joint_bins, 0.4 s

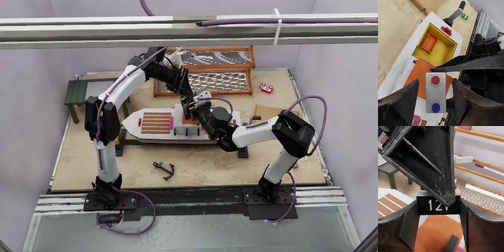R joints 59 79 35 57 29 -14, 289 -4 264, 86 48 18, 46 -88 14, 56. L joints -29 100 101 -46 46 2, 311 -5 280, 7 -86 -50, -80 -34 49, 49. Camera -638 29 1172, 66 -2 -75, -4 -100 0

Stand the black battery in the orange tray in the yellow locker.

128 128 128 127 128 128 42 128 128 125 131 130 127 0
